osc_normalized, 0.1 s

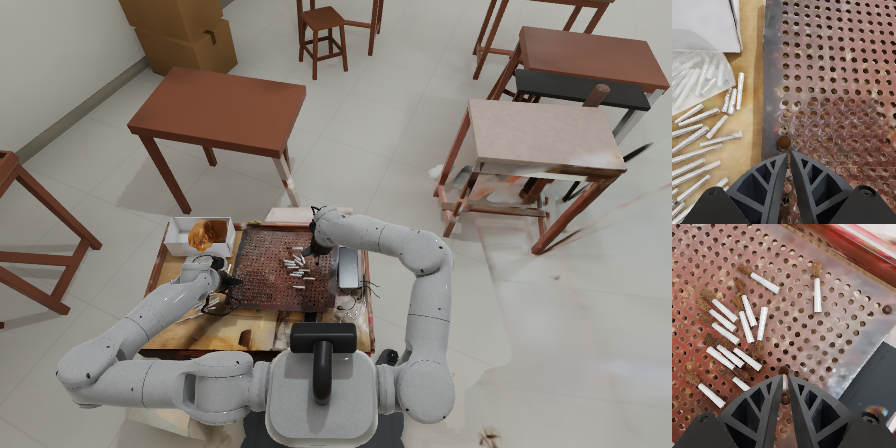R 479 33 146, 15 19 -97, 54 -84 -9, 6. L 392 336 95, 40 -14 -90, -5 -99 13, 12. Camera -129 -11 1255, 56 -1 -83, 1 -100 2

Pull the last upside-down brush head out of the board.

[0.006, 0.003, 0.000, -0.008, -0.011, 0.001, 1.00, 0.002, -0.010, -0.002, 0.000, -0.007, -0.004, 0.72]
